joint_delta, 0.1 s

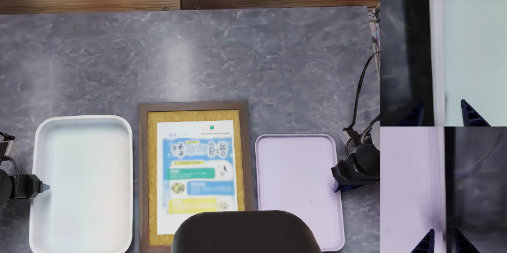R joints -30 -71 46 -85 -90 76 -79, 221 -364 19, -25 22 -94, -1 -97 -22, 21. L joints 11 64 4 -98 79 71 91, 252 408 49, 15 -28 -95, 0 -96 28, 39. Camera 132 30 1123, 24 -1 -97, -4 -100 0

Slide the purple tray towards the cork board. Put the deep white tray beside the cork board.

R496502500503499503500501 L503500502498500499500501
